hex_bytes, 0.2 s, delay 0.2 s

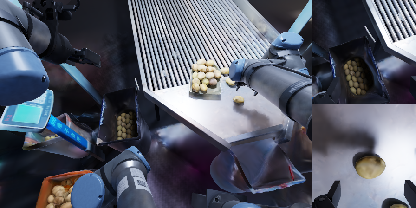R 423 659 424, 0 100 0, -90 0 43, 81. L -253 337 350, 10 89 45, 99 -2 -17, 87. Camera 755, -6 87 49, 100 7 0

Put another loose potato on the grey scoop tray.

7EA8099A27FD7FA6D213B800800800800800800003
